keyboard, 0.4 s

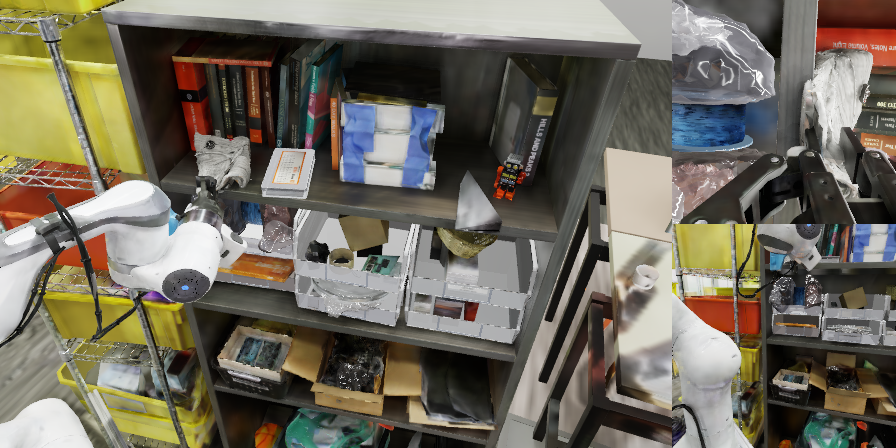R -270 565 863, -10 10 99, -1 -99 10, 22. Camera 959, 0 61 79, 100 0 0

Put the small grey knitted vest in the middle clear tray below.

> a6 r47 s25 i2 e1 j1 x21
